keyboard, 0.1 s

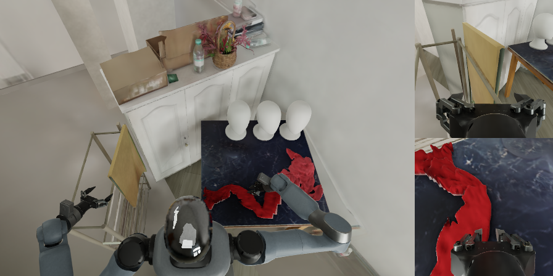R 298 1356 499, -37 91 19, 45 0 89, 28. L -503 1101 401, 28 56 78, 94 0 -35, 103. Camera 1384, 2 83 55, 100 -2 0

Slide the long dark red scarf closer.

R> d1
